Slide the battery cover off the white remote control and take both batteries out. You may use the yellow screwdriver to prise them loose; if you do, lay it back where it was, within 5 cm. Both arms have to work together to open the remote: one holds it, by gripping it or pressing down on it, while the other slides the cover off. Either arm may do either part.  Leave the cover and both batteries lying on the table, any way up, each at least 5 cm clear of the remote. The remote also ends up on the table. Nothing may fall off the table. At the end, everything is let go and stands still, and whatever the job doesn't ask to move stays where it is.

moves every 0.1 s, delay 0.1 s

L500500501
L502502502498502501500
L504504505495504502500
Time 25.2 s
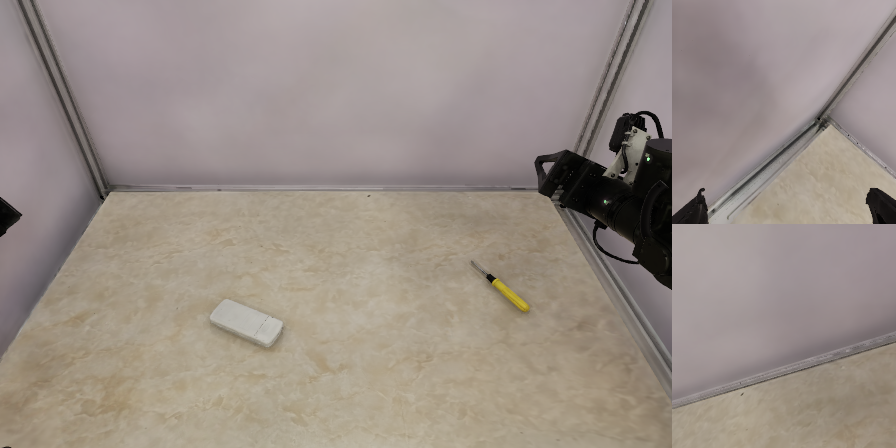C541 R588597400487524596590544501091 L360604374442531575567465566090

L507507509491508504500
L510510513487511506500
L514509516484515508500
L518505519483519510500
L523503523482523511500
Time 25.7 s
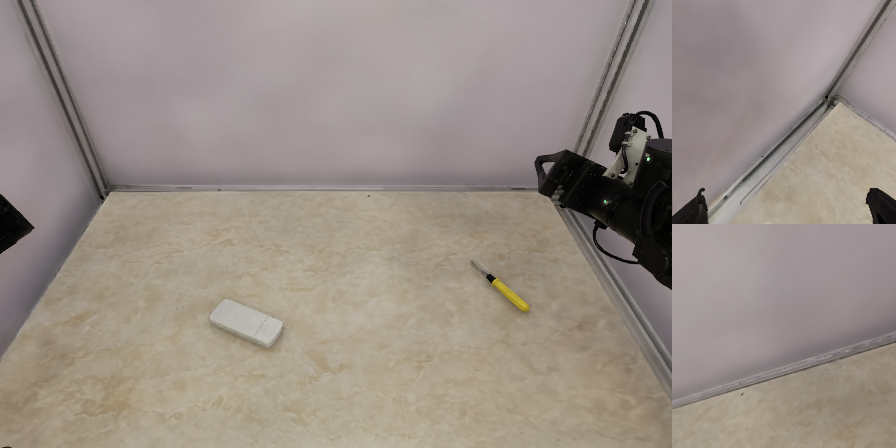C541 R588597400487524596590544501091 L362612377448542574574479564090

L526505524480526512500
L530510524478530513500
L533514523477533513500
L536516521476537514500
L539518520476540513500
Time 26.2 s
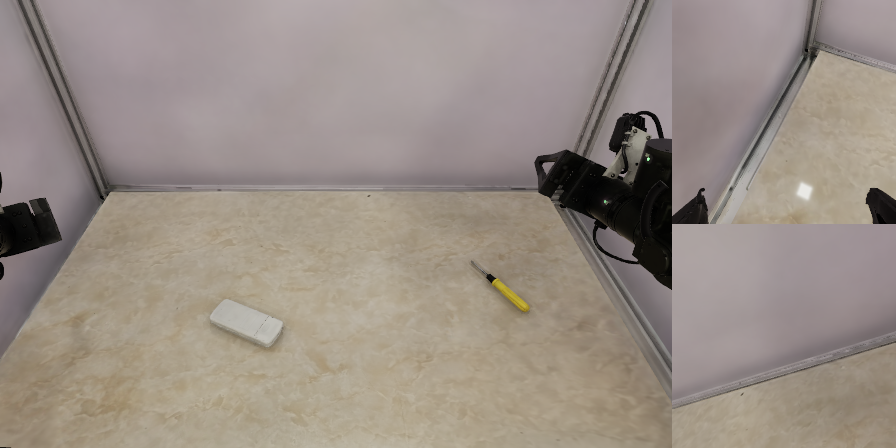C541 R588597400487524596590544501091 L371619386467559574592503539090

L542519518477542513500
L545520515478545512500
L547522512479547510500
L549522509480550508500
L550521506481551506500
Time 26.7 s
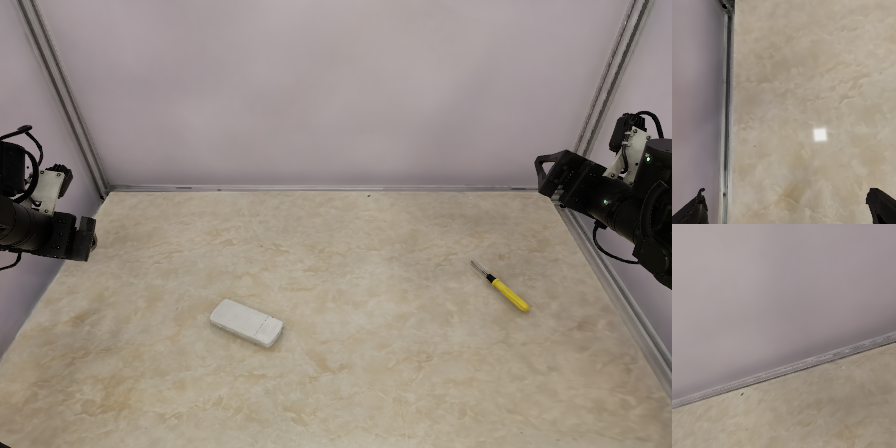C541 R588597400487524596590544501091 L388631393497579561596519481090

L552521502483553504500
L554519498485553502500
L554518495486553499500
L554516492488553496500
L553514490489552493500
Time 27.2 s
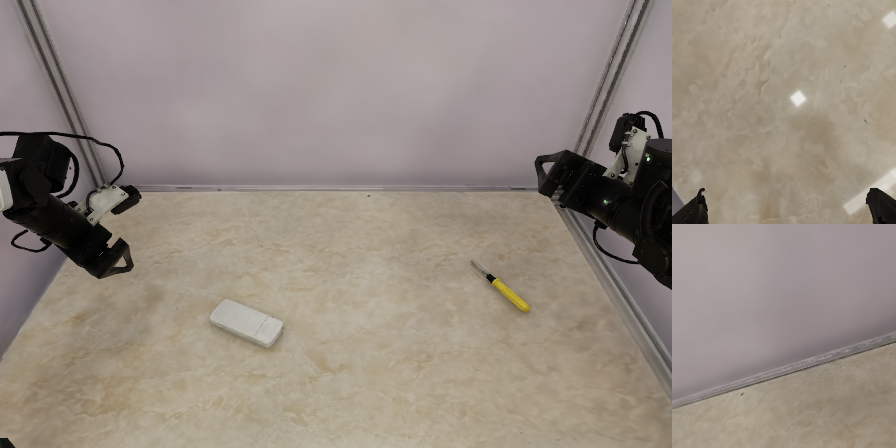C541 R588597400487524596590544501091 L405641394522589540572513432090

L552513487491551490500
L552510484492549487500
L551507482494547485500
L549504481495544483500
L547501481496541481500
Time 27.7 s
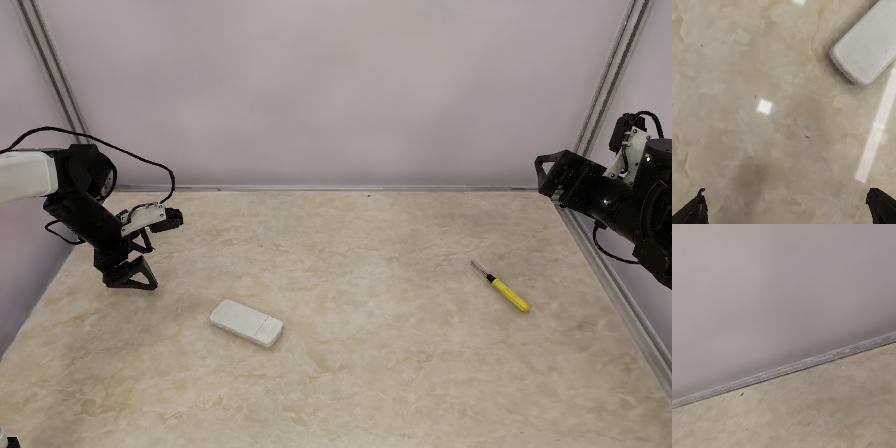C541 R588597400487524596590544501091 L422649391545588512527499404090

L545499482496537480500
L542498482497534479500
L540496481497531479500
L537494481497527479500
L534492483497524479500
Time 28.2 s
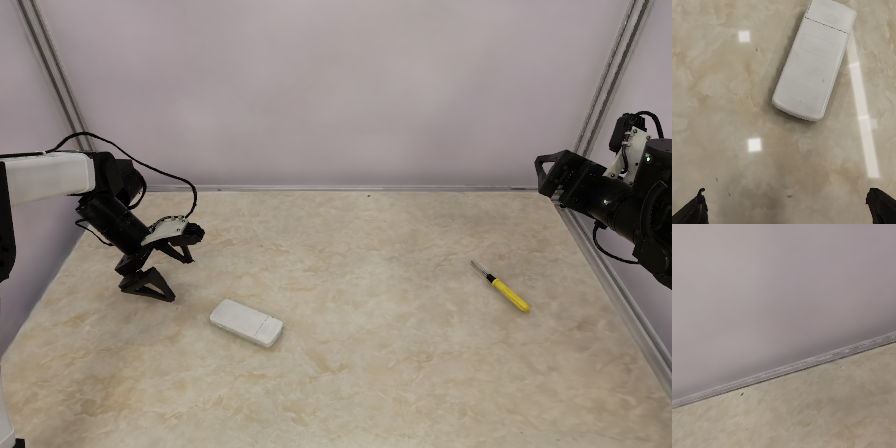C541 R588597400487524596590544501091 L435652387560579490488496401090

L531491484497521480500
L528490485497518481500
L526489486497515483500
L523488487497512485500
L520488489497509487500
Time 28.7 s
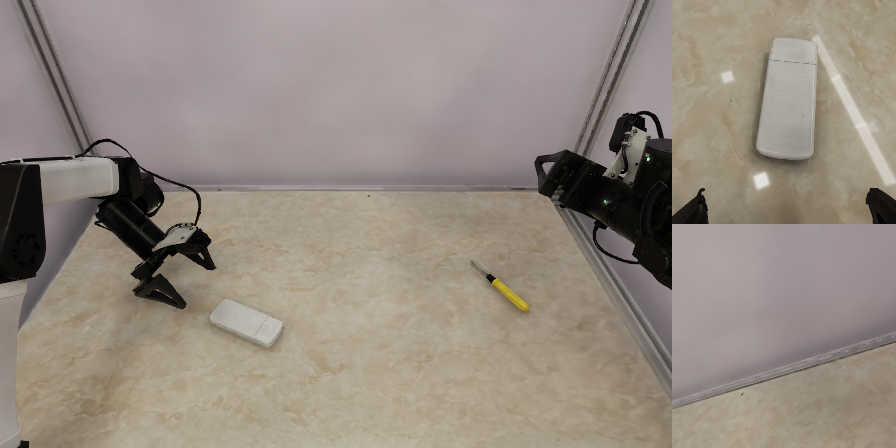C541 R588597400487524596590544501091 L443653384568569477467500406090

L516488490496506489500
L512489491496503491500
L510489492495502493500
L510489493495501494500
L509490493495501495500
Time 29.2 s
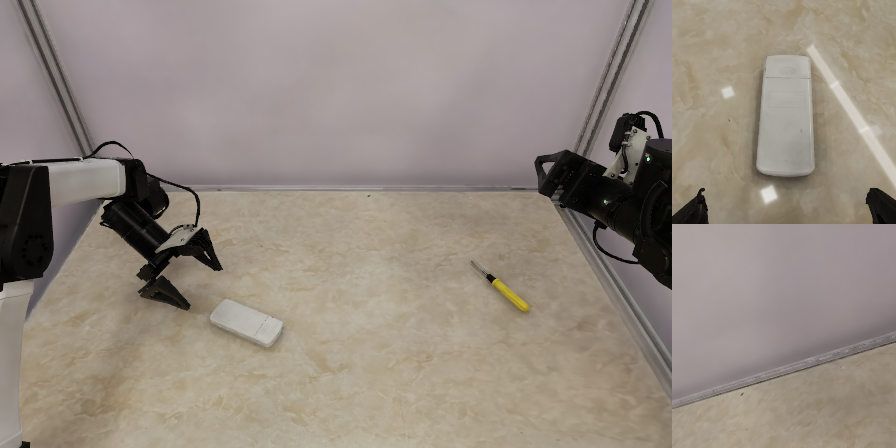C541 R588597400487524596590544501091 L445652383570566474463503407090

L509490493495500495500
L508491494496500495500
L505494495496500497500
L503496497497500498500
L501498499
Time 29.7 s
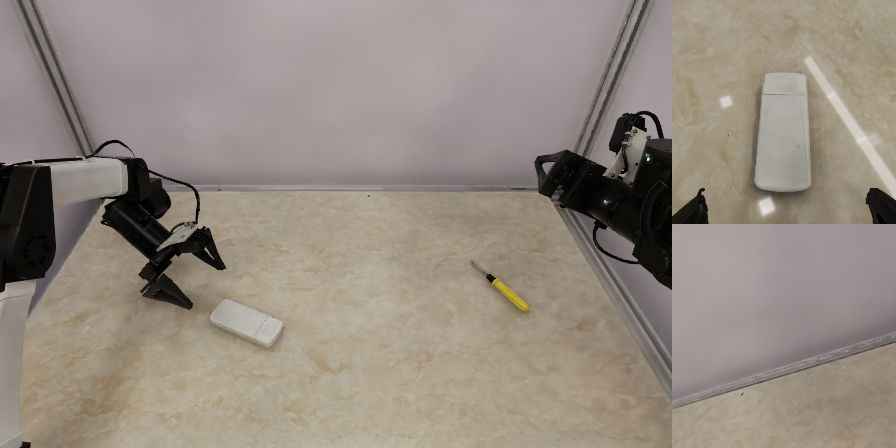C541 R588597400487524596590544501091 L447649382573562471463501407090

hold
hold
hold
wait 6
L505515499500500498500
L511526498499501495500
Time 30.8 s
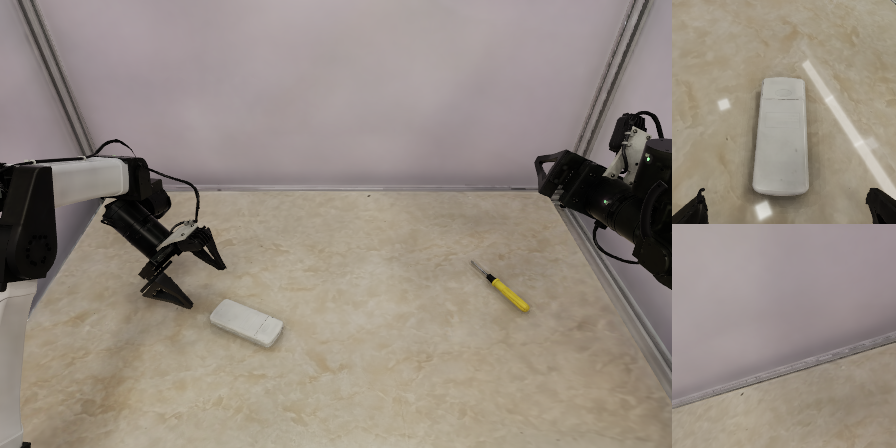C541 R588597400487524596590544501091 L447649382574561471463500407090

L513532497498501494500
L514535495497500493500
L512530496498500494500
L510523498499499494500
L509518499500499495500
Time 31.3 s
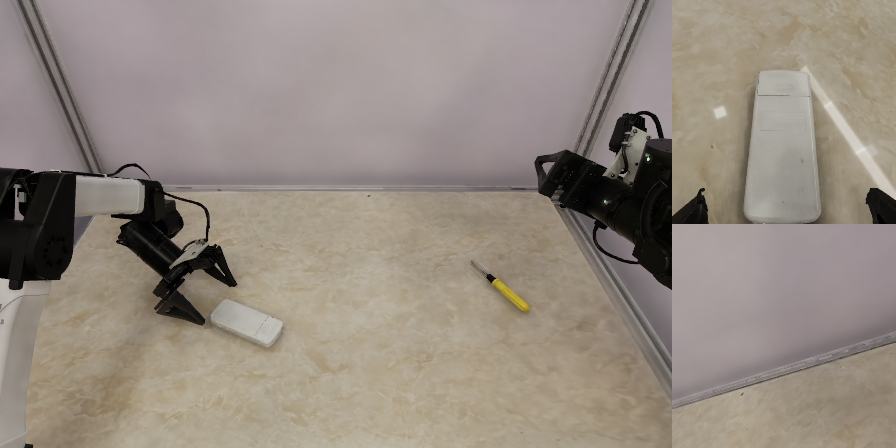C541 R588597400487524596590544501091 L452660381576556468461500408090

L507517497500499496500
L505515496
L504514496
L504513497
L503513496
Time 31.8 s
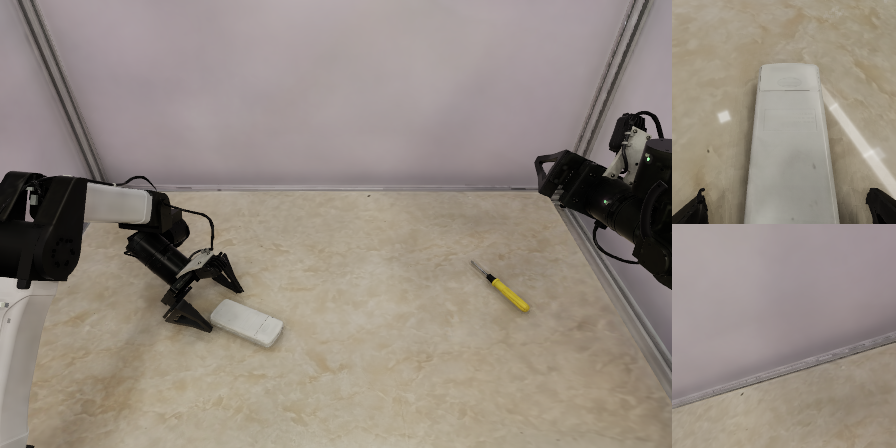C541 R588597400487524596590544501091 L453664381577555469461502408090

L503513495
L502511495497499499500
L502508496497499499500
L501505496497498499500
L501503497
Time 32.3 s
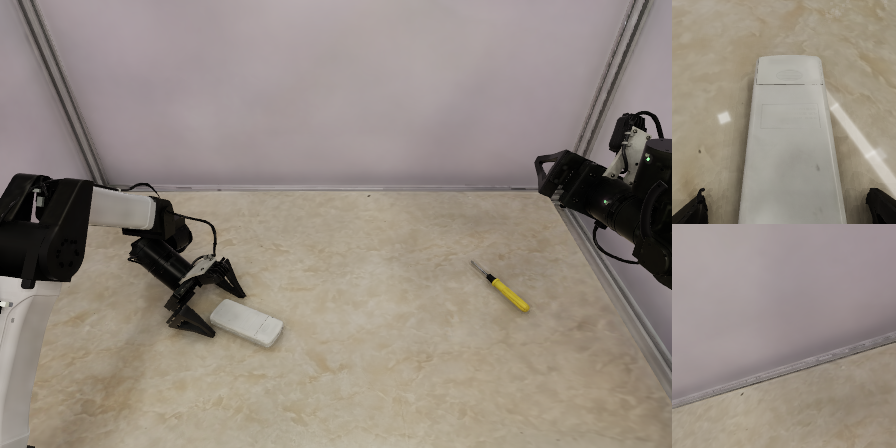C541 R588597400487524596590544501091 L454667380578554468461502408090

L501503497
L500503497
L500503497
L499503497
L499503498
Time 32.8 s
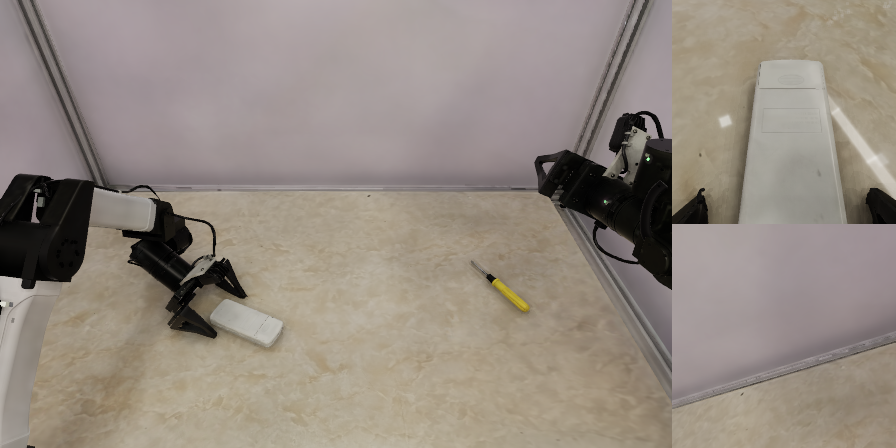C541 R588597400487524596590544501091 L455666380580552469462502407090

L498503499
L497503499500501503500
L497503499500501503500
L497503499500501503500
L497503499500501503500
L497503499500501503460
L497503499500501503460
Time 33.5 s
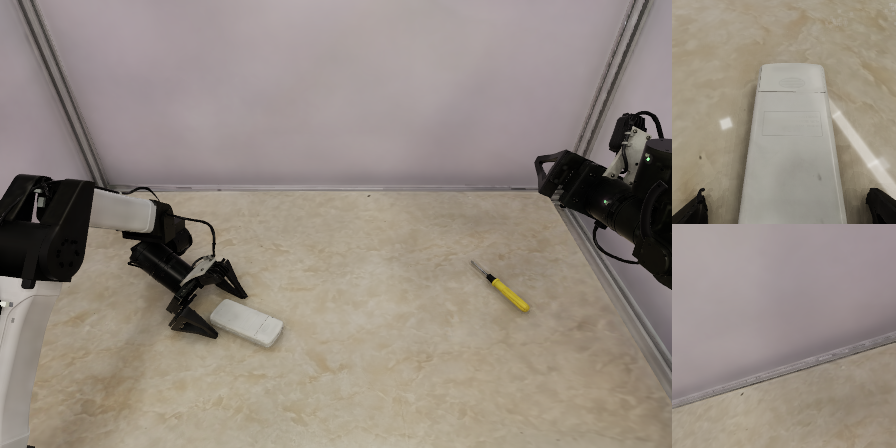C541 R588597400487524596590544501091 L455666380580551469463502407076

L497503499500501503460
L497502498500501503460
L497503499500501503460
L497503498500501503460
R487508498495499500460 L501495500500499503490
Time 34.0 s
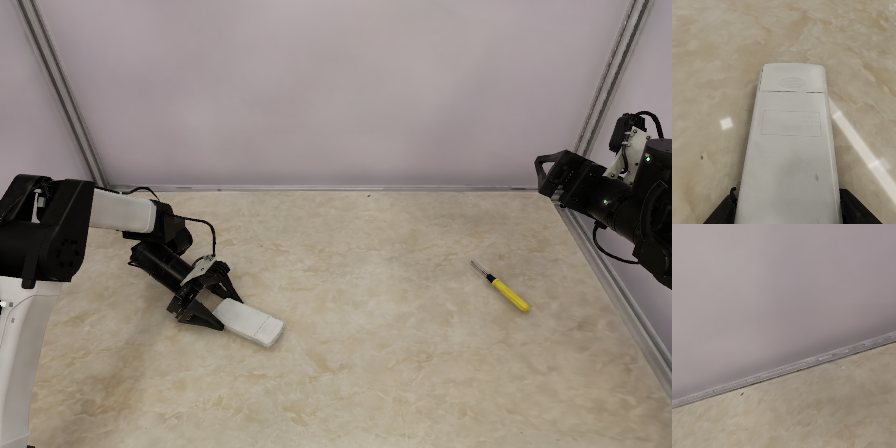C541 R588597400487524596590544501091 L455666380580551469463502407055

R474516496491497500460 L506488501500497503490
R464523494486496501460 L510481502500495502490
R462525494484497501482 L518480506502492501490
R465523495484499501489 L525480509503489498490
R466516496485500501500 L531480513503487496490
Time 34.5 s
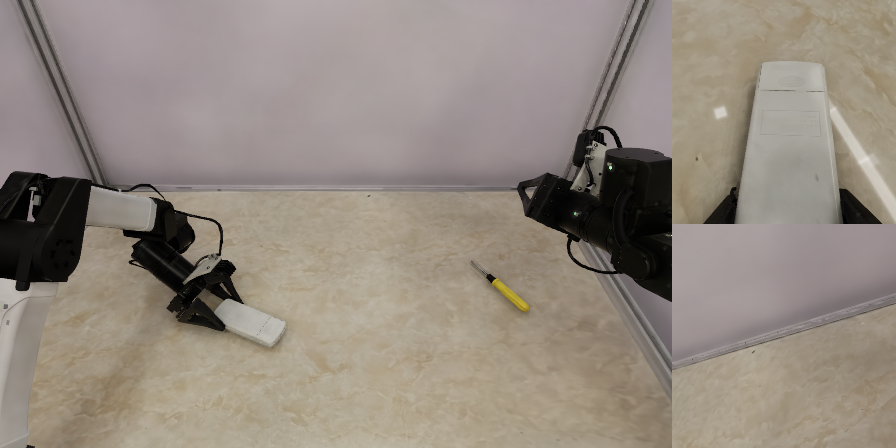C541 R574608397479539589590543502035 L457666379577557471468495405054

R466513496486500501500 L533483518505486494490
R467513496486500501500 L533485522506486493490
R467514496485500501500 L531487522506486491490
R466515496485500502500 L525490520505489492490
R466515496485500502500 L520493517505492492490
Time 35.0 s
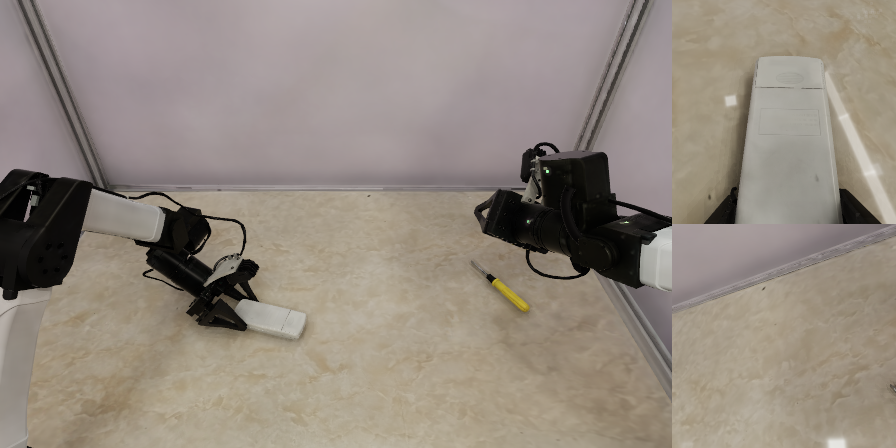C541 R558618394474556579590543499035 L465666381579559483482496402054

R465515495485500502500 L516496514504495493490
R465516495485500501500 L512498509503497495490
R464515495485500501500 L508500505502499496490
R464515495485499501500 L506501502502500497490
R464516495485499501500 L505501500
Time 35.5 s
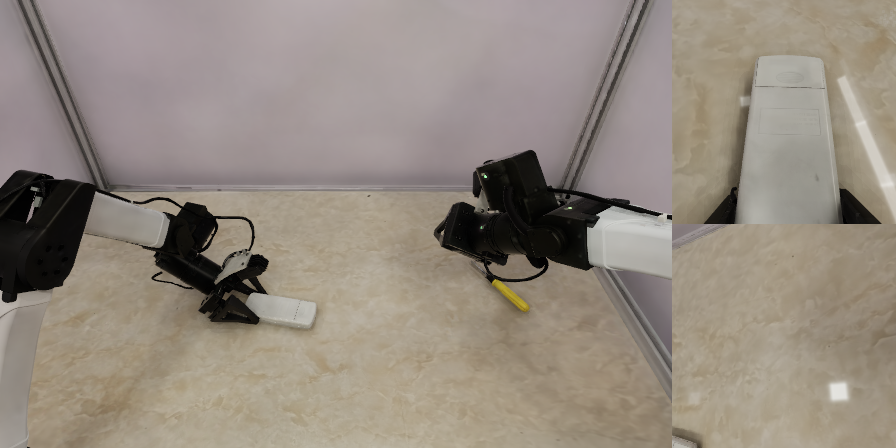C541 R543628391471570565590543495035 L468667385580558489487500401054

R463516495485499501500 L504501499
R461516493484498502500 L504500498500501497490
R459516492484498502500 L504500498500501497490
R459516491483497503500 L504500498500501497490
R460517491483497502500 L504500498500501497490
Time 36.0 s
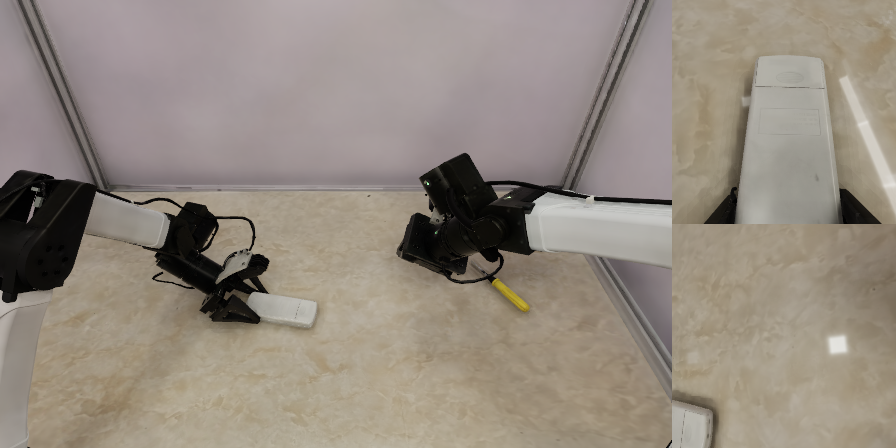C541 R528638389468581549591541491035 L469667386581558490487500401054

R460518490483497502500 L503500498
R459518489482497502500 L503500498
R459518488482497502500 L502501498
R459517488482497502500 L502500498
R460518488482497501500 L502501497
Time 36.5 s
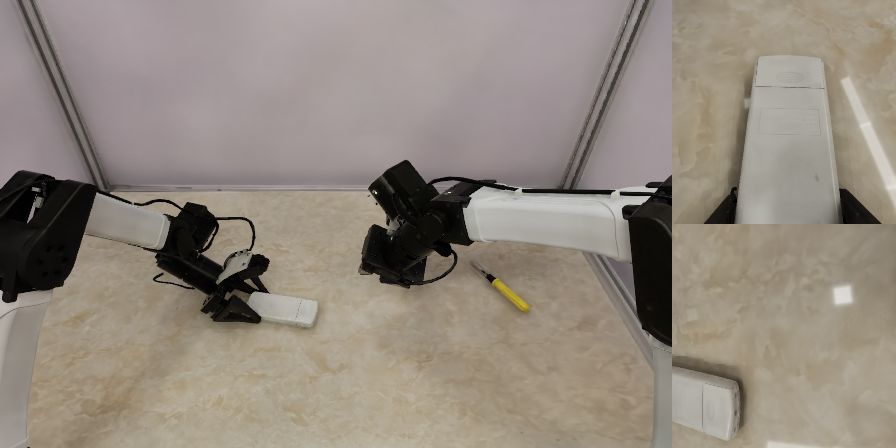C541 R510649386465589530591540487035 L469667386581558491487502401054

R463517487482497501500 L501500497
R473511488486497501500 L501500498
R479509488487498500500 L501500498
R483506489489498500500 L501500498
R481503492490499501500 L501500498
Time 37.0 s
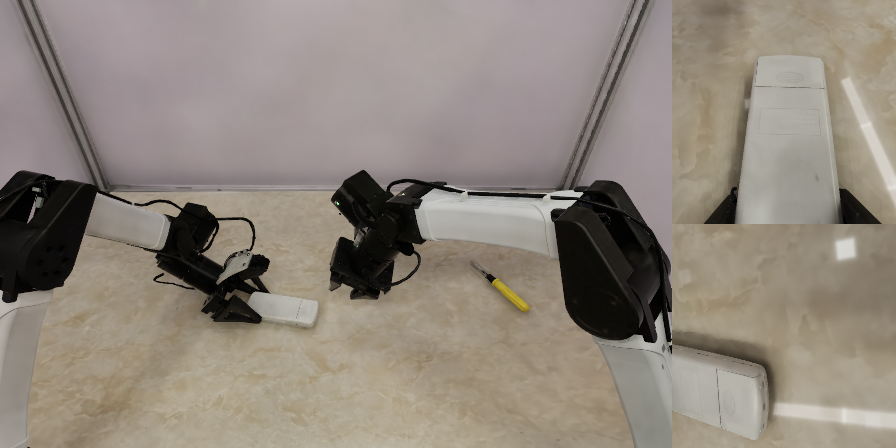C541 R501655384464592516591538485035 L469667386581557491487502401054

R483504491491498500500 L500500498
R486504490491499500500 L501500498
R488502492492499500500
R490501493493499500500
R491500494494499500500
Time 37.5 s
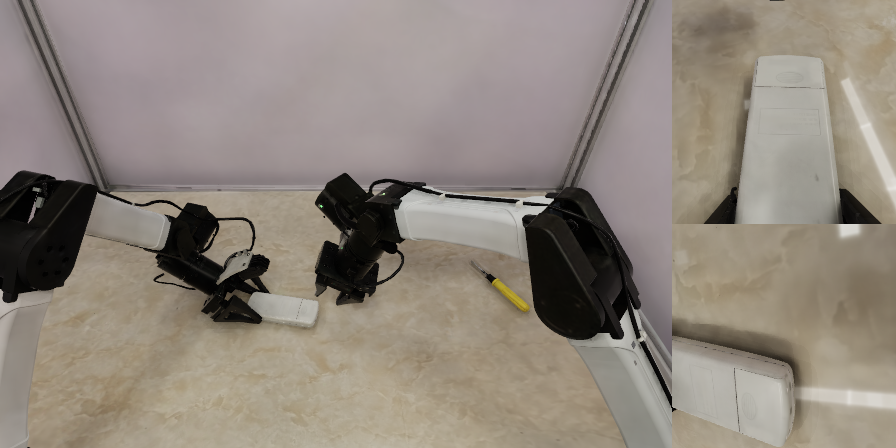C541 R495658382463593509591538484035 L469667386582557490487501401054

R491500493494499500500
R491500492494499500500
R493499493495499500500
R496498494496500500500
R498497495497500500500
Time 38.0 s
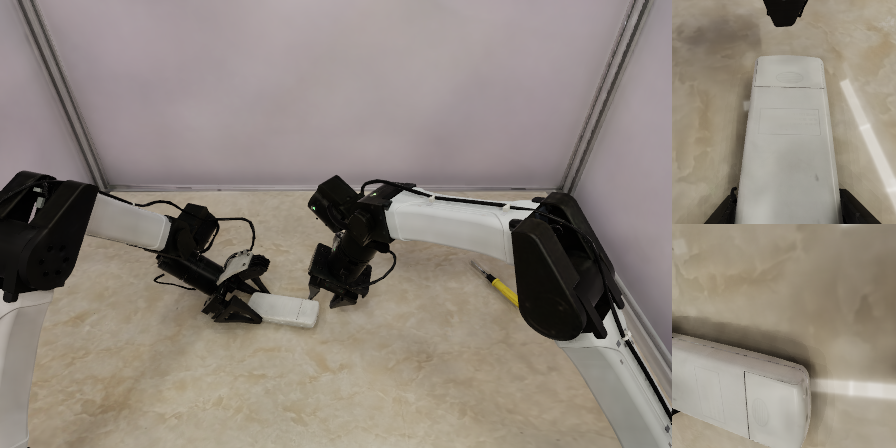C541 R493660381463593505591537483035 L470667385582556490487501401054

R498495496
R498495496
R498495496
R498496497
R499498497
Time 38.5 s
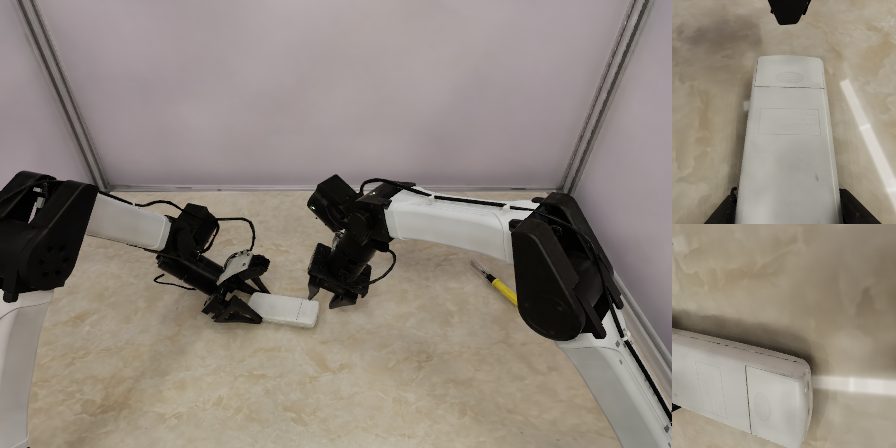C541 R492659381463593505591538483035 L470667385582556490487501401054

R500500498
R501502499
hold
hold
hold
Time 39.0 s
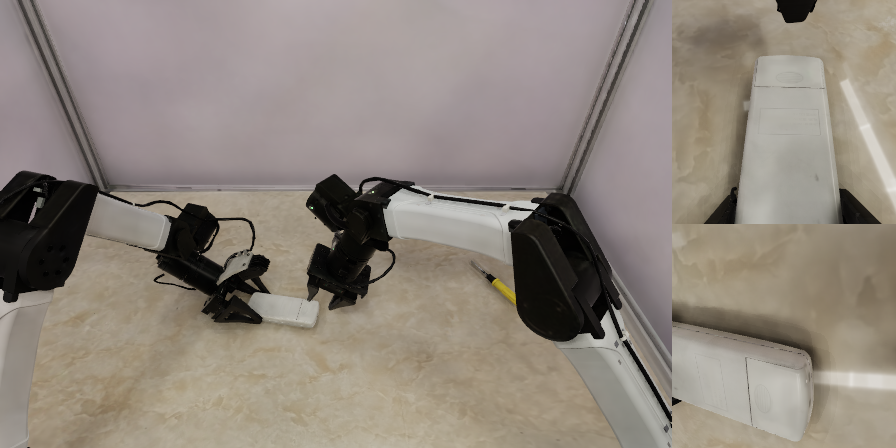C541 R492659380463593503591537482035 L470667385582556490487501401054

hold
R496512501500502500500
R492525501500503500500
R490532501500504500500
R490534502501503500500
R494528502
R497521502501502499500
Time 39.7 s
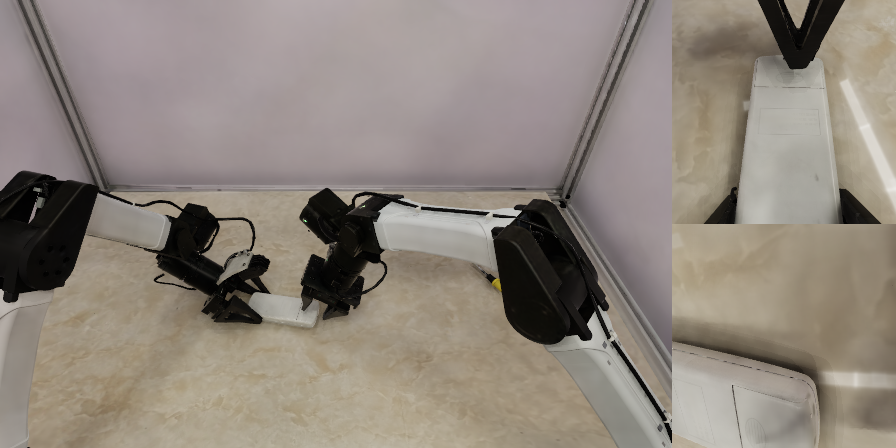C541 R489667379463593502591537480035 L470667385582557490487501401054

R503523499499502496500
R509528495497502493500
R514534492496502492490
R519541489495502491490
R521542488496502494489
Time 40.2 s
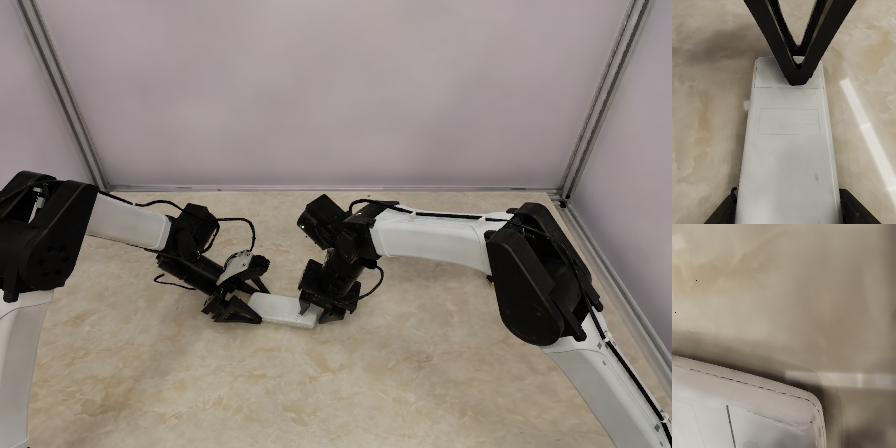C541 R488668379462592503590538479028 L470667385582557490486502401054

R523543487496502497493
R524544487496502500491
R523545486495502501493
R523546486495502502492
R523547486495503502494
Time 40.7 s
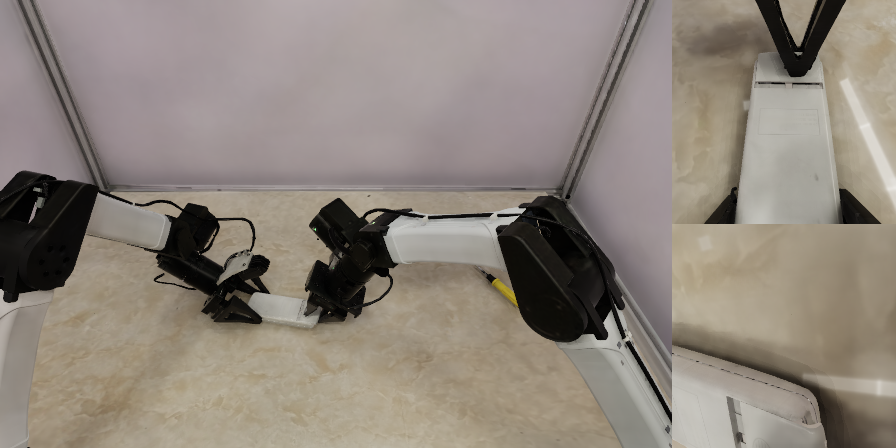C541 R489668379451587506585549480020 L470667385582557490487502401054

R523547485495503501493
R523548485494503500494
R525547485493502495494
R527546485493502491495
R529543486493502486507
